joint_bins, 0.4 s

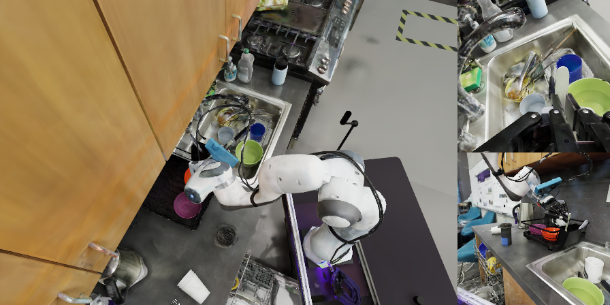R joints -61 6 36 -125 -68 105 -28, 413 373 332, 77 -42 -47, -60 -71 -36, 11. Camera -182 421 1445, 45 -4 -89, -10 -99 0

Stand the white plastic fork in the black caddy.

127 128 130 128 128 128 128 0
